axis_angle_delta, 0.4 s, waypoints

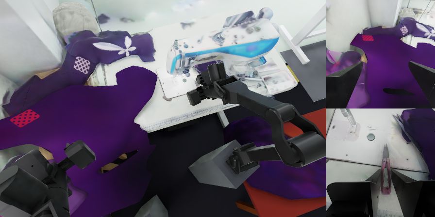R 327 -322 35, 50 -11 -86, -19 -98 1, 15. L 347 239 289, 78 3 -63, 2 -100 -2, 86. Camera 141 41 750, 29 -22 -93, -60 -80 0

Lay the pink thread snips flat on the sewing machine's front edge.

right position: 0.4 -0.3 -0.2; rotation: 0.10 -0.05 -0.99 1.2; gripper: 0.0
